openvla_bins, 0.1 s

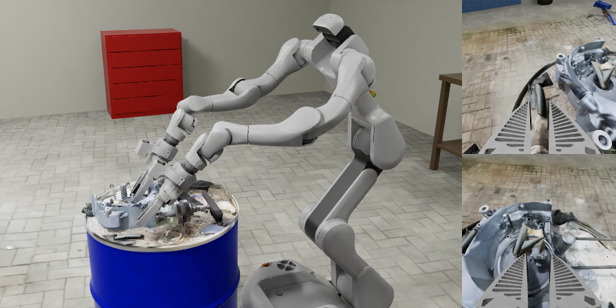R -358 156 1890, -55 83 9, -34 -33 88, 43. L -300 221 1699, -67 72 19, -3 -29 96, 33. Camera 865, 0 -94 -34

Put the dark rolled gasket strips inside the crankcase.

128 128 128 128 128 128 103 127 128 127 127 128 129 73
